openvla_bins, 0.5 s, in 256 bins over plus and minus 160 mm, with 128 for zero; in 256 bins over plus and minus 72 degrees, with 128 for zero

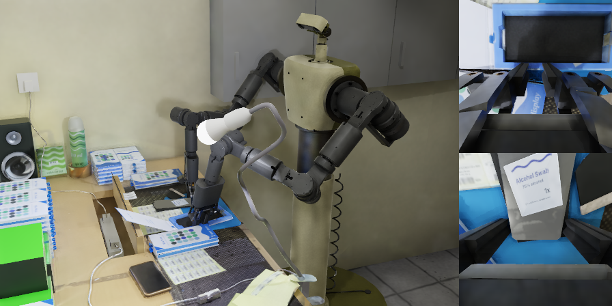R -146 195 1961, -1 94 34, -23 -33 92, 78. L -102 243 1750, -21 76 62, 84 -18 51, 22. Camera 855, 0 -94 -34

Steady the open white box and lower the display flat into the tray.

127 127 128 128 129 128 225 128 128 128 128 128 128 78
